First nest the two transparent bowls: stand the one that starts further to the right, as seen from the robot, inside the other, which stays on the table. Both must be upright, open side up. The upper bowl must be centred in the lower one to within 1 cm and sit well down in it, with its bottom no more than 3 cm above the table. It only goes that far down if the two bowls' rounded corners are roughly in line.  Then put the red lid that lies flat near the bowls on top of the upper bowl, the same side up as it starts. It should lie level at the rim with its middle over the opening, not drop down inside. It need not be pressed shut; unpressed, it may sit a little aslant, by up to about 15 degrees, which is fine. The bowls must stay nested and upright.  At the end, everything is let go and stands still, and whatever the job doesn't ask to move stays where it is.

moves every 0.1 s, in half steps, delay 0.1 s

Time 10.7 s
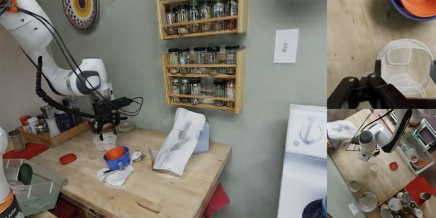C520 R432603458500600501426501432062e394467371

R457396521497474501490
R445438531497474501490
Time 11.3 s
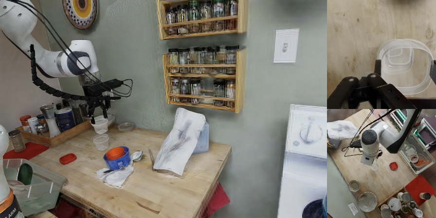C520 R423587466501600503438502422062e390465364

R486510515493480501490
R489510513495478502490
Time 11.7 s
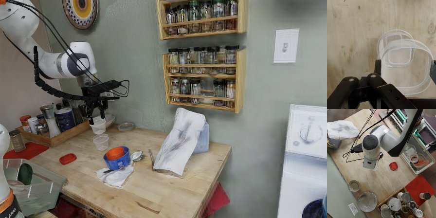C520 R420589469500600502445501417062e390465368

R496512503496484500490
R498508504497488501490
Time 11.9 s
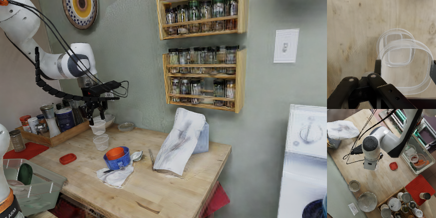C520 R419590469500600501448501415062e391466369

R501510503498492499490
R503512504
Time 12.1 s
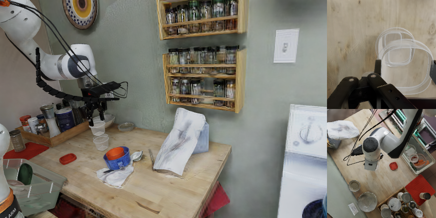C520 R418591469500600500450500413062e391466370

R503510504
R504508502
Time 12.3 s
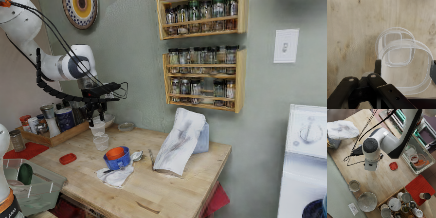C520 R418592469500600500451500413062e391466370

R504504500
R506500501
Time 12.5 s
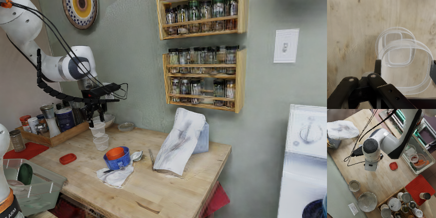C520 R418593469499600500451500413062e391466371

R506498501
R506498501
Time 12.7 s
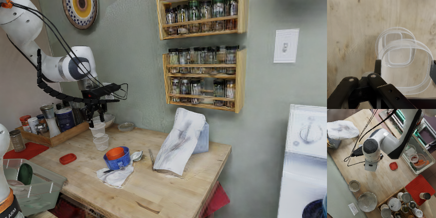C520 R418593469499600500451500413062e391466371

R506498501
R504498500
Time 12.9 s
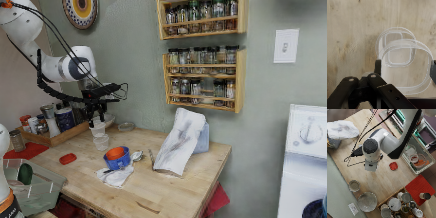C520 R418593470500600500451500413062e391466371

R504498500
R505498498
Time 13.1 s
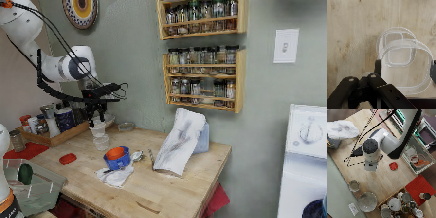C520 R418593470500600500452500412062e391466371

R504500497
R504500497
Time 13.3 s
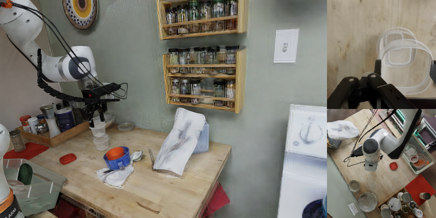C520 R418593470500600500452500412062e391466371

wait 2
R503522499500496500490
R503540499499494502490
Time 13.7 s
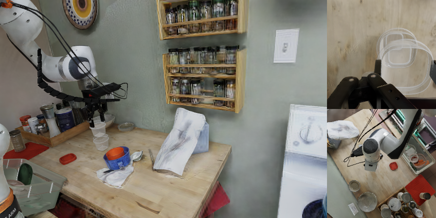C520 R419593470500600500452500412062e391466371

R502542501
R501550498500496500490
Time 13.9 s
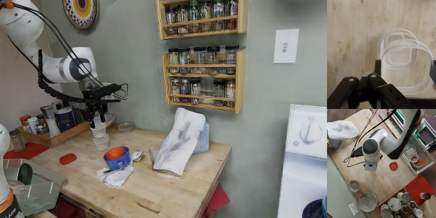C520 R419595470500600500454500411062e392467372

R501546498
R499542497500496500490
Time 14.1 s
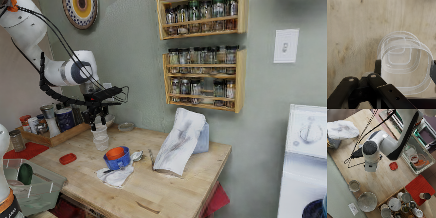C520 R419598470500600500454500411062e393468375

R498532495
R498528495
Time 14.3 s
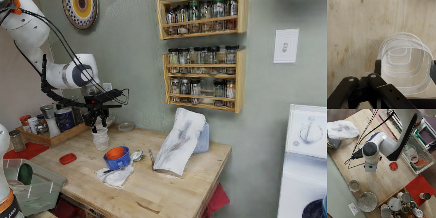C520 R419601470500600499455499411062e393468376

R498524495
R498522495
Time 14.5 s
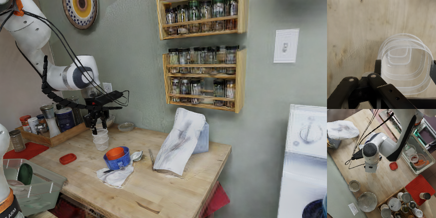C520 R419603470500600499456499410062e394469378

R498518495
R498518495
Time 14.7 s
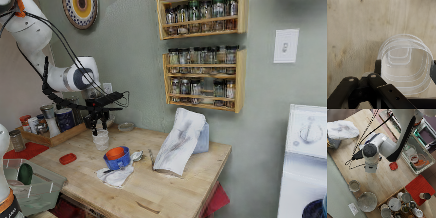C520 R419604471500600499456499410062e394469379

R499518493
R499518493
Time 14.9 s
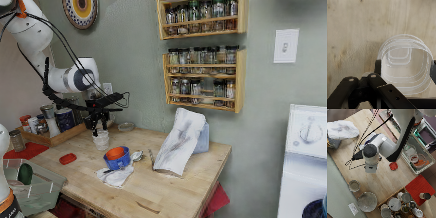C520 R419605471500600499456499410062e394469379

R499516493
R497512492
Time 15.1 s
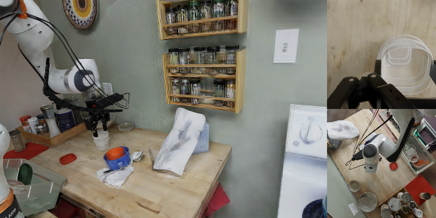C520 R419606471500600499456499410062e394470380

R497508492
R497506492
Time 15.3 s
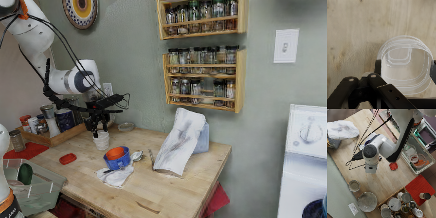C520 R419607471500600499456499410062e394470380

R497504492
R497504492
R497504492
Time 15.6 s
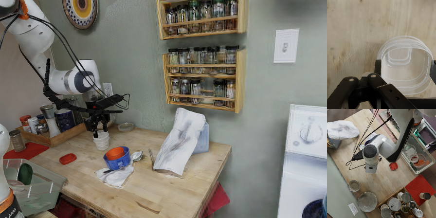C520 R419607471500600499456499410062e395470380

R498502495
R498500495
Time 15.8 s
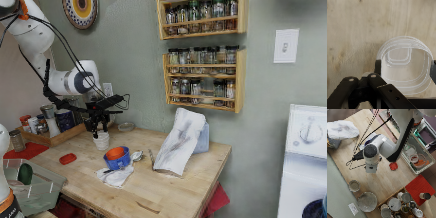C520 R419607470500600500456500410062e395470380

R498500495
R498500495
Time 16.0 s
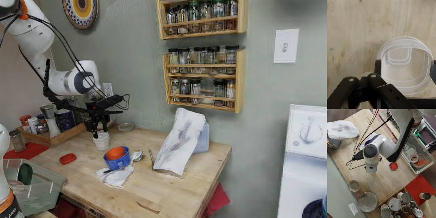C520 R419607470500600500456500410062e394470380

R498500495
R498500495
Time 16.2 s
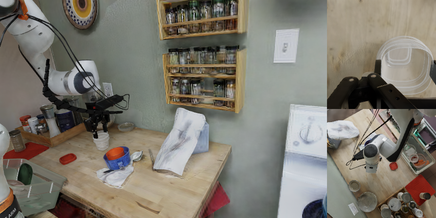C520 R419607470500600500456500410062e394470380

R498500495
R500500496
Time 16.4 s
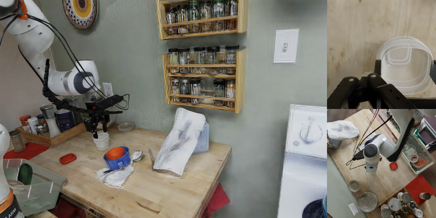C520 R419607470500600500456500410062e394470380

hold
hold
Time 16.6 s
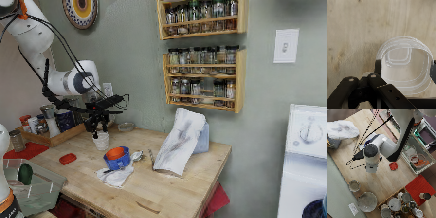C520 R419607470500600500456500410062e394470380

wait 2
R500500500500500500525
R500500500500500500525
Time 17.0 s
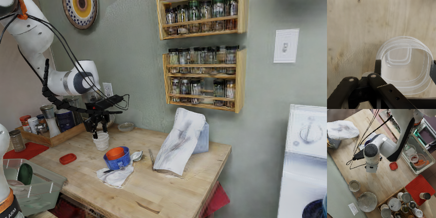C520 R419607470500600500456500410062e394470380

R500500500500500500525
R501498503500500500519
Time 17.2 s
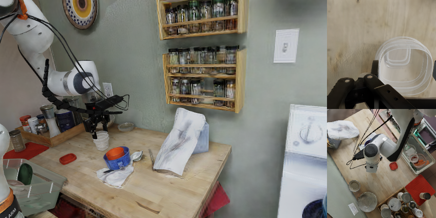C520 R419608469500600499456499410073e394470380

R501496507502500501509
R500494509
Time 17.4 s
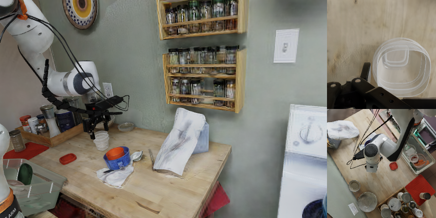C520 R419608469500600499456499410087e394470380

R500494509
R500494509
R500496509
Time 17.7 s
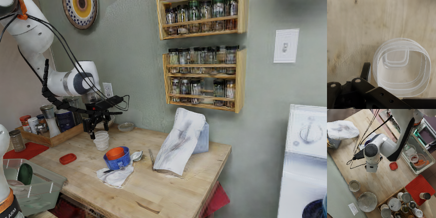C520 R419608469500600499456499410087e394470380

R499496506
R500498504
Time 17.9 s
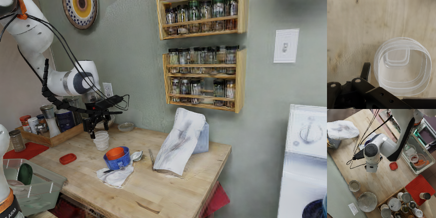C520 R419607469500600500456500410087e394470380

hold
R499476502
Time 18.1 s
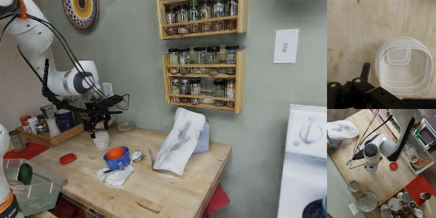C520 R419607469500600500456500410087e394470380

R497454501
R474442485500504500500
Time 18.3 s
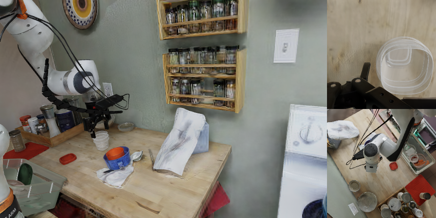C520 R420606470500600501456501410087e394469379

R448440466497508501500
R433448455496510503500
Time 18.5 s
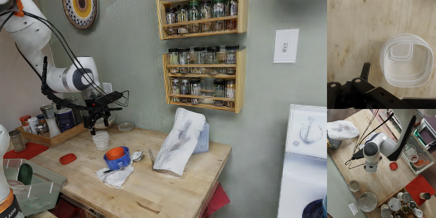C520 R419602471501600502456502410087e393468377

R418470441495514502500
R409488430495514502500
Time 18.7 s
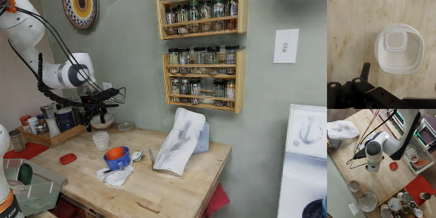C520 R415598470501600502455502411087e391467373

R403500425495516502500
R424504437496514503500
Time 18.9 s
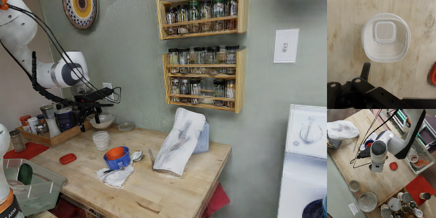C520 R409597466501600501453501411087e389466369

R426506438497514501500
R425508440499514502500
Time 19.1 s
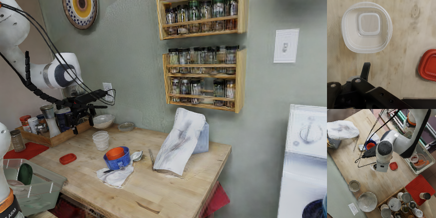C520 R403598463500600500452500412087e387465366

R415512437499516502500
R431510449502514501500
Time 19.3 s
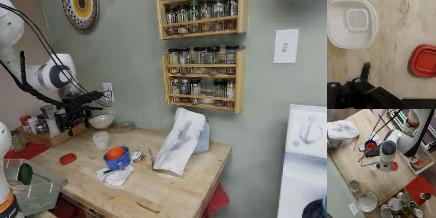C520 R398598459500600499450499413087e386464364

R434526453502516501500
R443538457502516501500
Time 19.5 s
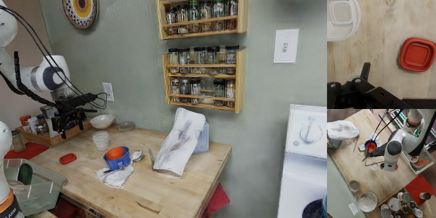C520 R393599456500600499448499414087e385464362

R450542461502516501500
R460548468502516501500
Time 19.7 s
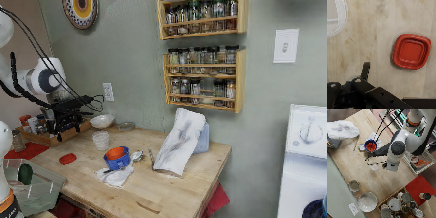C520 R389602454500600500446500416087e384464361

R467548476500518500500
R476544482499516502500
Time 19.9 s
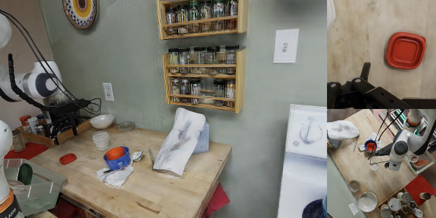C520 R386605451500600500443500418087e383464361

R482544487499516502500
R486542491499516502500
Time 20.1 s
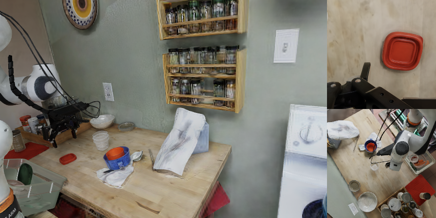C520 R385607451500600500441500419087e384464363

R488536492500516500500
R490534493500516500500
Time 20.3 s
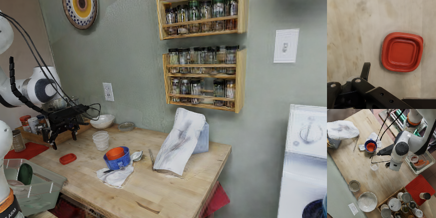C520 R385609450500600500439500421087e384465365

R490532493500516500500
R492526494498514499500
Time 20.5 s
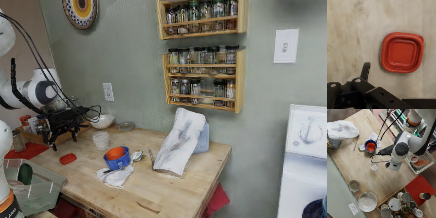C520 R385610450499600500437500422087e384465366

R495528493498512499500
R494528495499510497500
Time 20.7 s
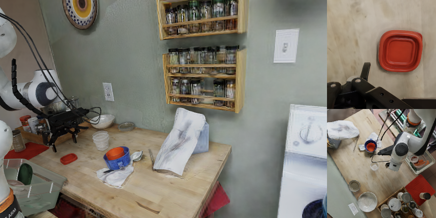C520 R384612450499600500435499424087e384465367

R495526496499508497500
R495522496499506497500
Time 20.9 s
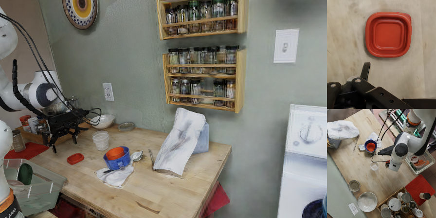C520 R384613450499600500434499425087e385465368

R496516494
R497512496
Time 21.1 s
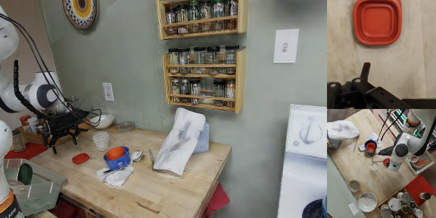C520 R384614450499600500433499426087e385466369

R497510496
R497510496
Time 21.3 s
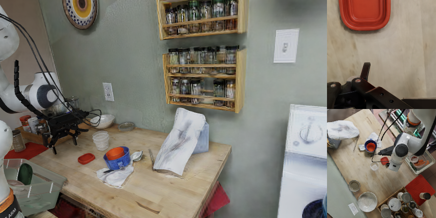C520 R384614450500600500433500426087e385466369

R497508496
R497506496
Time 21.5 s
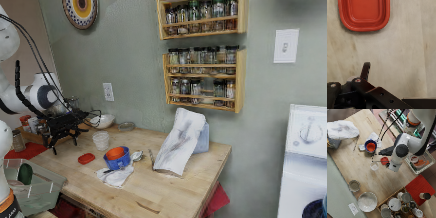C520 R384615450500600500432500427087e385466370

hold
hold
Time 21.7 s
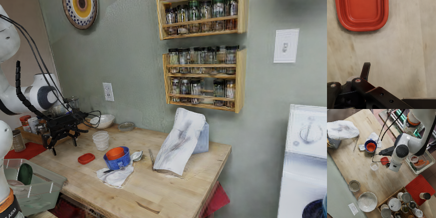C520 R384615450500600500432500427087e385466370

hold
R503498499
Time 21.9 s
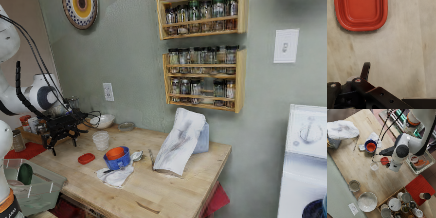C520 R383615450500600500432500427087e385466370

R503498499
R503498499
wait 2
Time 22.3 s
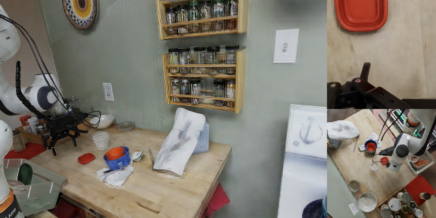C520 R384615450500600500432500427087e385466370

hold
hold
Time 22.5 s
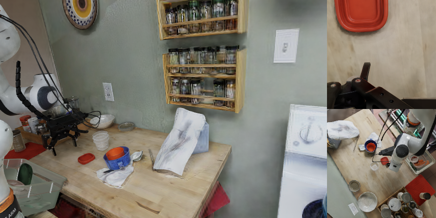C520 R384615450500600500432500427087e385466370

R510498498500516500500
R519498498500532500500
R533498496500546500500
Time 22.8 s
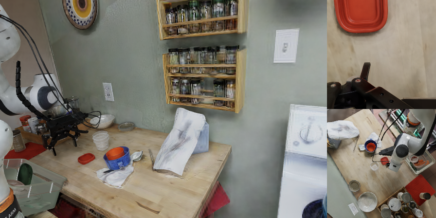C520 R385615450500600500428500431087e385466370

R542496496500554500500
R549496495500556500500
